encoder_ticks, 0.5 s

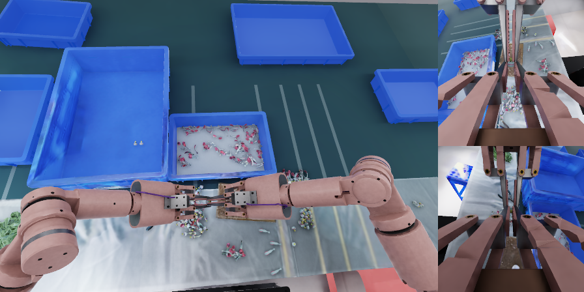R joints -29 96 84 -50 47 79 -66, 505 74 193, 13 70 -71, 98 0 17, 4. L joints -133 -82 115 -91 -58 79 42, 508 98 178, 12 -70 -70, -99 0 -17, 10. Camera 388 105 755, 43 -8 -90, -6 -100 6
1715,3139,3000,1476,2586,2949,1300,4,532,1116,3354,1016,1391,2948,2521,10

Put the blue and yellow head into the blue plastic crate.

1715,3139,3000,1476,2586,2949,1300,26,532,1116,3354,1016,1391,2948,2521,2
